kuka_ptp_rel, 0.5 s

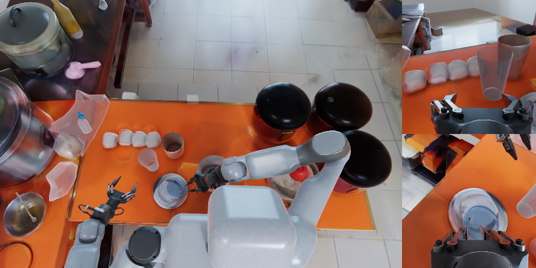R joints 42 60 -96 125 55 -18 -13, 245 119 103, -10 61 -78, 86 46 24, 26. L joints 148 -53 -82 -126 -48 -4 21, 269 401 125, 85 -25 -46, -30 -95 -4, 86. Camera 4 50 1290, 40 1 -92, 3 -100 0

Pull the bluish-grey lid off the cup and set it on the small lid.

R: PTP_REL {A1 -5.68, A2 5.67, A3 -0.16, A4 -3.35, A5 0.33, A6 -1.80, A7 5.05}
R: GRIP(19.0)
L: GRIP(86.8)
